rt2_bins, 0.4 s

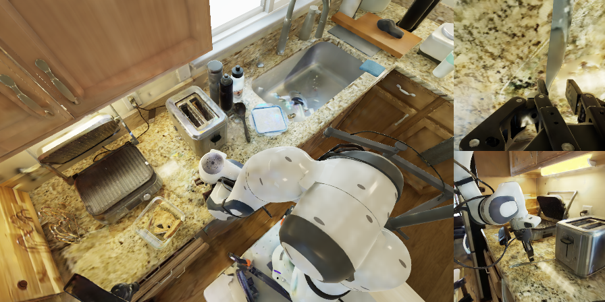R 461 57 33, 22 -5 -97, 22 97 0, 27. Camera 159 199 938, 36 -29 -89, -62 -79 0

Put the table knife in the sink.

0 129 127 128 127 127 128 178
